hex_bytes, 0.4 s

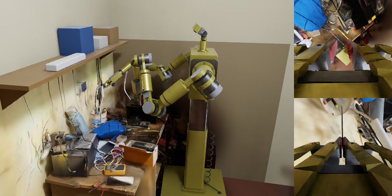R -361 623 1895, -74 56 -37, 29 -22 -93, 2. L -37 636 1660, 8 92 38, 74 -31 60, 24. Camera 928, 0 34 94, 100 0 0

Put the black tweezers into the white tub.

7EC7E782E81F7D67E9FE5800800800800800800AF8
